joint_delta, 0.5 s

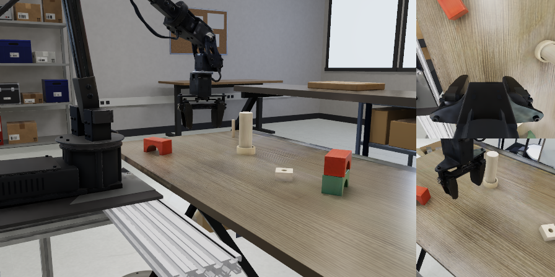R joints 9 -9 39 1 60 -75, 223 35 80, -2 0 -100, 99 -12 -2, 50. Camera -142 -599 186, 50 84 -19, 86 -51 0

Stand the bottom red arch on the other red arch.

R713510497492487546501
